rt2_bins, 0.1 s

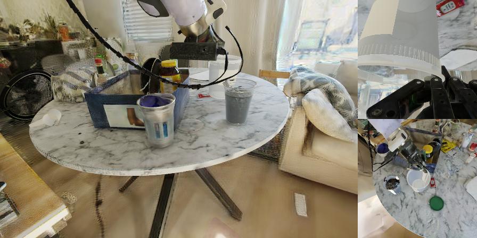R 719 -311 166, 73 11 -67, -13 99 2, 7. Camera 101 -656 286, 68 57 -46, 61 -79 -6

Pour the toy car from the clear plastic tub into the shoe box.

0 128 128 125 127 127 128 255
